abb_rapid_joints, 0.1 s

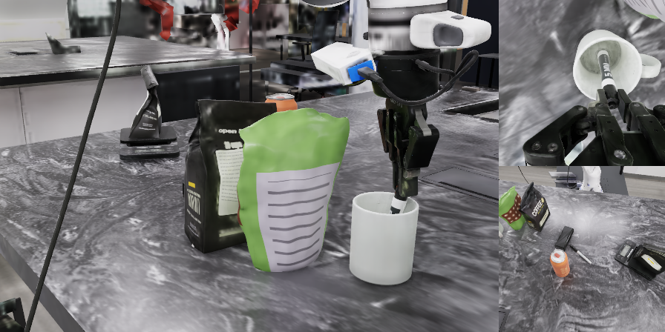R joints -24 22 -31 -90 14 113 -19, 437 -520 121, 7 -5 -100, 65 76 1, 18. Camera -184 -829 354, 70 65 -30, 68 -73 0
MoveAbsJ [-24.1,21.8,-31.4,-90.0,13.5,112.6,-18.6], vmax, fine, tool0;
g_MoveTo 18.0;

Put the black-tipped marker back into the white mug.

MoveAbsJ [-24.3,20.9,-30.9,-91.1,12.8,113.5,-19.0], vmax, fine, tool0;
g_MoveTo 0.0;
